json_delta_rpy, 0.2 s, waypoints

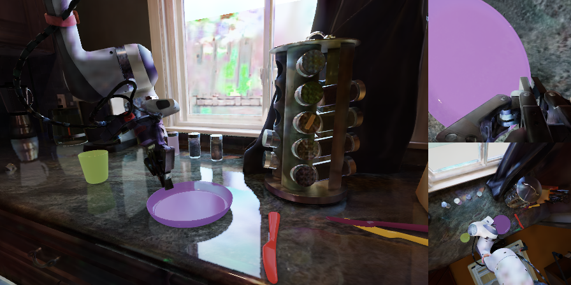R 385 -64 26, -16 -40 -90, 34 84 -43, 3. Camera -36 -393 252, 88 41 -23, 42 -91 -3

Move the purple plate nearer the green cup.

{"arm": {"position": {"x": 5.7, "y": 16.5, "z": 25.3}, "rotation": {"roll": 0.1, "pitch": 0.0, "yaw": -0.9}, "grip": 0.00}}
